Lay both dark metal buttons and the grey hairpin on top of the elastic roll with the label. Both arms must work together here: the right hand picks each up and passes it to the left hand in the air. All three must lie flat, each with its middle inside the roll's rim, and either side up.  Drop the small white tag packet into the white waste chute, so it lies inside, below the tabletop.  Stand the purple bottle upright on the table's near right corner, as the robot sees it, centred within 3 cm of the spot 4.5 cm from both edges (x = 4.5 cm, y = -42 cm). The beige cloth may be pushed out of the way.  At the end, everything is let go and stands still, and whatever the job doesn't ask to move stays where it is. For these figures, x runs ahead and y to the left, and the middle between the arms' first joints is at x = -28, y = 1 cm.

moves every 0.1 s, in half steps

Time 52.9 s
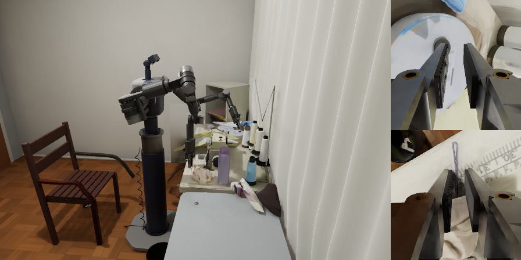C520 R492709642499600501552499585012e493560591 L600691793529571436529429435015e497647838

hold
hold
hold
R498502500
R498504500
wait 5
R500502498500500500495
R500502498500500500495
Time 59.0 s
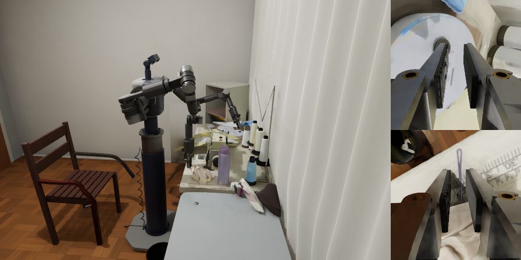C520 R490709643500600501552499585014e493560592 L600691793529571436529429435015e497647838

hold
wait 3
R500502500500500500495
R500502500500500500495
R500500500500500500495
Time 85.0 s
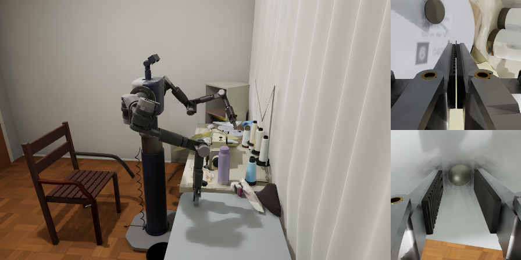C520 R502712544493600499516500401030e440591521 L591690788528571435529429435001e489650846

R498506500 L498504500
hold
hold
hold
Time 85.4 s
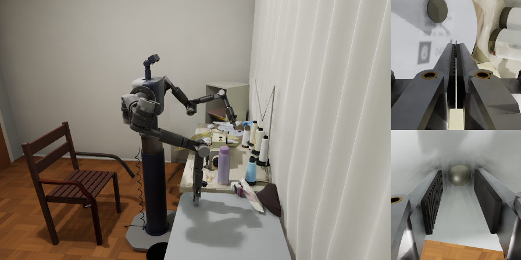C520 R502712544493600499517500401031e440591521 L591691788528571435529430435001e489651846

hold
hold
R498502500 L502500500500500500516
R496504498 L500500500500500500516
R498504498 L500500500500500500512
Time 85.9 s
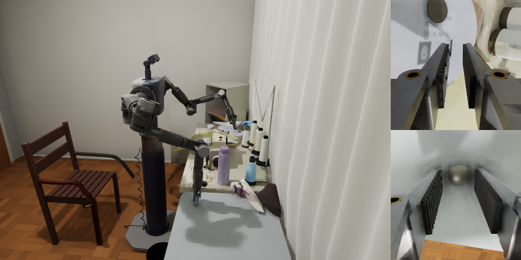C520 R502712544493600499517500401031e440591521 L591691788528571435529430435014e489651846

hold
hold
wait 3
R498502500500500500495
R498502500500500500495
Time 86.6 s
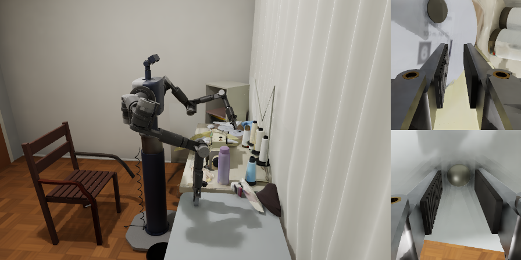C520 R502712544493600499517500401030e439591521 L591691788528571435529430435015e489651846

R498502500500500500495
R494502497500500500490
R496498500500500500490
R496500496500502500490
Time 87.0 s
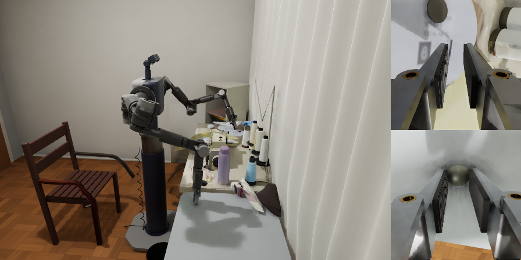C520 R502712545494600499517501402021e439591521 L591691788528571435529430435015e489651846

R498498496500502500491
R498500496500500500495
R500500500500500500495
R500500500500500500495
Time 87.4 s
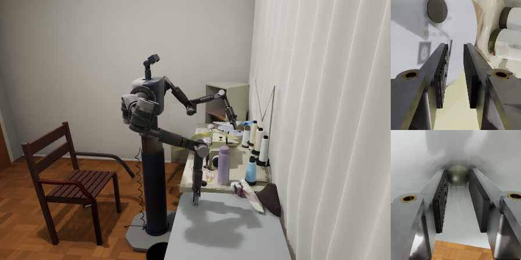C520 R502712544494600500517501401020e439591520 L591691788528571435529430435015e489651846

R500500500500500500505
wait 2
R496488500 L498496502
R494478501 L498490504
R494472501 L498488504
R494470501 L499488506
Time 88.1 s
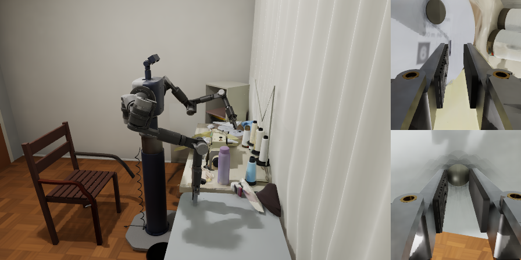C520 R500708544494600499517500401020e437589520 L591690788528571435529429435015e489650847

R498480500 L498492504
R494482501 L498492504
R488478501500498500500 L499490506
R488474501 L499488506
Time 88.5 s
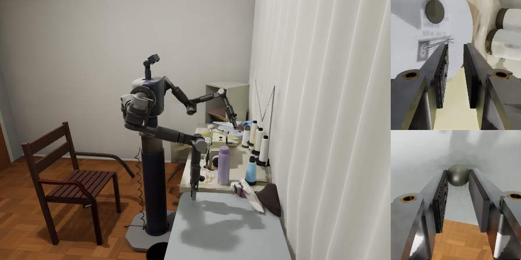C520 R499704544494600499517500402020e434588519 L591688789528571435529429435015e489650848

R488474501 L498490504
R488476501 L498490504
R490480501500498500500 L499490506
R490482501 L498492504
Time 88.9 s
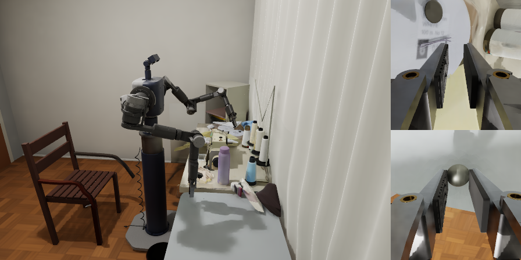C520 R496699544493600499518500402020e430587518 L590686790528571435529429435015e489649848

R492484501 L500492504
R492484501 L500492504
R494486501 L498494504
R498492502 L498496502
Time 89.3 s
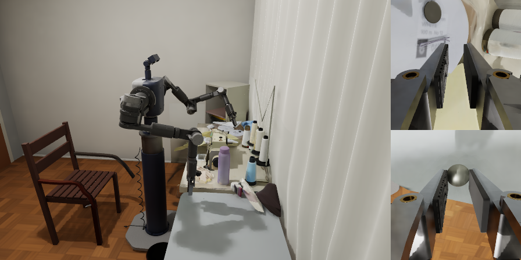C520 R494697545493600499519500402020e428586518 L590685791529571435529429435015e489648849

R498492502 L500496502
R494492501 L500496502
R494490501 L500496502
R496490500500498500500 L498496502
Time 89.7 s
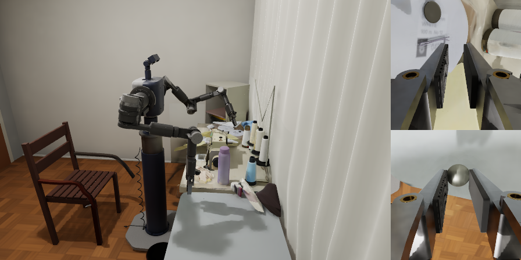C520 R493695545493600499519500402021e427586518 L590684791528571435529429435015e489648849

R498492500 L498496502
R498494500
R496494500 L500498502
R496494500 L500496502
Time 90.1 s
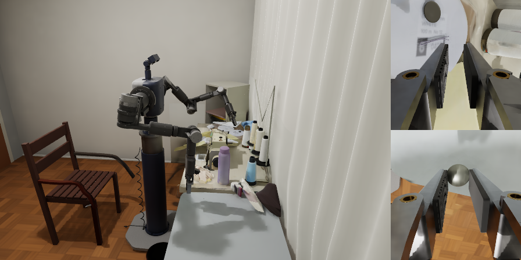C520 R492694545493600499519500402021e426585517 L590684791528571435529429435015e489648849

R498494500
R498494500
R498496500 L500498502
R498496502 L500496502
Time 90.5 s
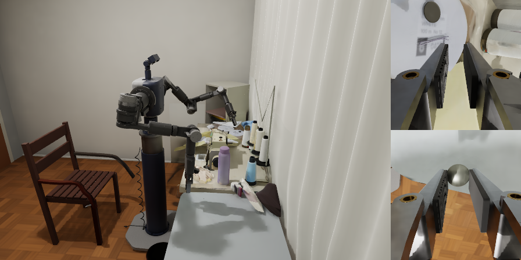C520 R492693545493600499519500402021e425585517 L590683791528571435529429435015e489648850

R498496502
R498494500
R498494500 L498498500
R498496500 L498498502
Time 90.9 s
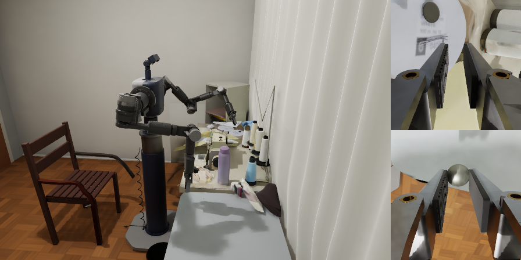C520 R491692545493600499520500402021e425585517 L590682791529571435529429435015e489648850

R498496500 L500498502
R498496500
R498496502 L500498500
hold
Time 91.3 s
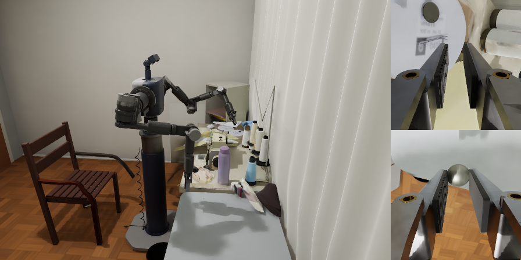C520 R490691545493600499520500402021e424585517 L590682792529571435529429435015e489648850

hold
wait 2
R514492515500498498500e510496503
R542472560502498496500e541486510
R570446618505496491500e581470524
